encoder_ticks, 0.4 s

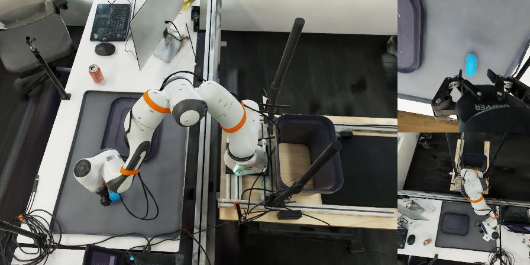R joints -5 36 31 -103 -25 133 21, 603 245 91, -2 -1 -100, -29 96 0, 75. Camera 152 607 1468, 3 -46 -89, -100 -7 0
1988,2463,2395,880,1768,3556,2283,75

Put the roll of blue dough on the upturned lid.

2028,2548,2341,899,1725,3633,2311,71
